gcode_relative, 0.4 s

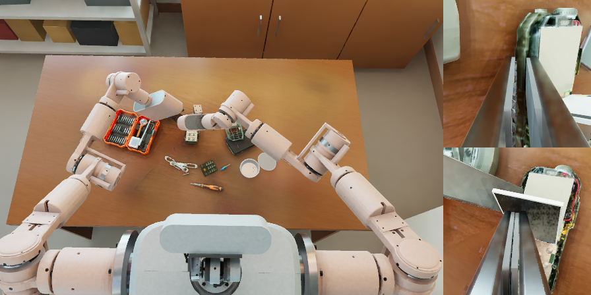R 536 103 66, 39 35 -85, 21 -93 -29, 0. L 565 137 22, -1 -59 -81, -2 -81 59, 5. Camera -28 -7 1246, 37 0 -93, 1 -100 1

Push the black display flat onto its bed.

T1 G91 G1 X20.2 Y-2.0 Z-18.5 A1.8 B-0.3 C0.0 S0.0
T2 G91 G1 X-0.2 Y1.7 Z-2.0 A0.4 B0.1 C-0.2 S4.5
